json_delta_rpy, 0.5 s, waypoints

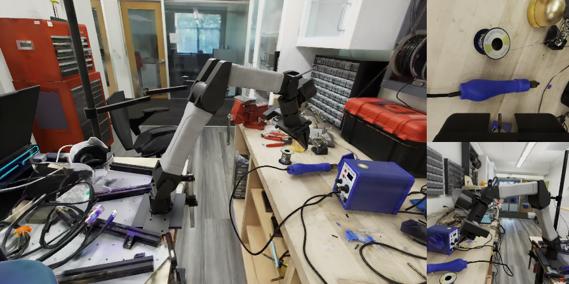R 490 152 140, 42 19 -89, 82 35 46, 2. Camera 131 -487 467, 4 90 -44, 100 -4 3

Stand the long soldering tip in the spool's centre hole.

{"arm": {"position": {"x": -8.8, "y": 96.6, "z": 2.1}, "rotation": {"roll": -33.7, "pitch": -0.2, "yaw": 22.0}, "grip": 0.00}}
